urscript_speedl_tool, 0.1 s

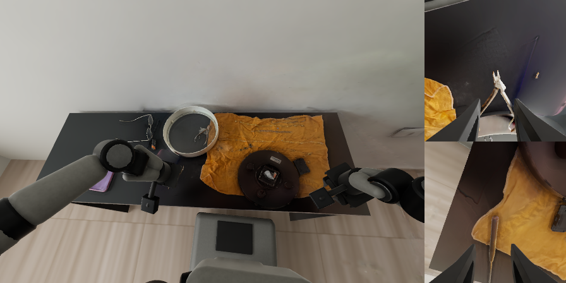R 319 570 106, 0 100 0, -40 0 92, 34. L -175 562 157, 5 99 13, -96 1 28, 32. Base. Camera 631, -7 89 45, 100 7 0

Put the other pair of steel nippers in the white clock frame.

speedl(in_tool([0.000, 0.000, 0.000, 0.00, 0.00, 0.00]), a=5) # right
rq_move(159) # right
speedl(in_tool([-0.002, 0.000, -0.007, 0.00, 0.00, 0.00]), a=5) # left
rq_move(254) # left
set_base([0.000, 0.000, 0.00])
